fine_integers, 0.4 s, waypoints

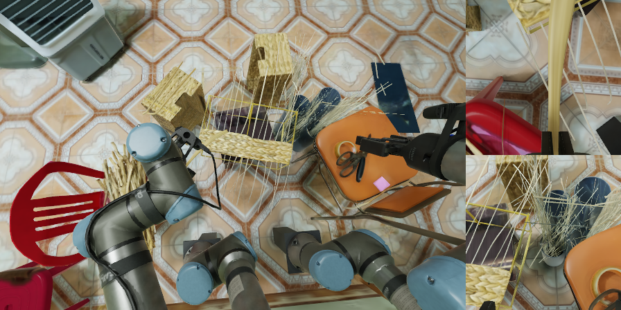R 373 -281 786, 49 1 -87, -2 -100 -3, 88. L 361 251 582, 0 0 -100, -64 -77 0, 8. Camera 254 107 1223, 22 -5 -97, -7 -100 4
37262,-28094,78641,-30175,373,-7936,8760,36138,25140,58222,29536,-10679,-59,781

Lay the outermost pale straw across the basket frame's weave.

37263,-28094,78643,-30175,373,-7937,8760,40427,15040,57907,25578,-18278,34,0
